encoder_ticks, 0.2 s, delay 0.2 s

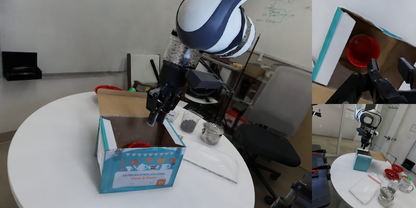R joints 13 24 -5 -125 18 150 -7, 557 101 221, 0 14 -99, -2 99 14, 38. Camera 270 496 499, 55 -72 -42, -69 -68 25
2201,2322,1991,627,2251,3749,1963,38

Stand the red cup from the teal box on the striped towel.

2202,2438,2010,717,2272,3776,1973,39
